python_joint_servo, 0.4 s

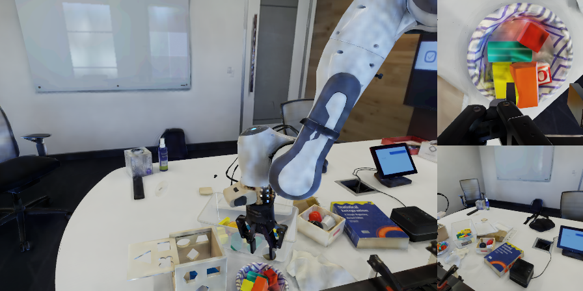R joints 24 32 16 -131 -22 152 -74, 349 323 150, -9 -11 -99, -74 -66 14, 51. Camera -152 610 667, 89 -28 -35, -29 -96 2
arm.servo_j([0.424, 0.553, 0.277, -2.291, -0.383, 2.655, -1.289])
arm.gripper.move(0.051)

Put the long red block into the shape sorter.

arm.servo_j([0.416, 0.556, 0.284, -2.288, -0.344, 2.672, -1.329])
arm.gripper.move(0.050)
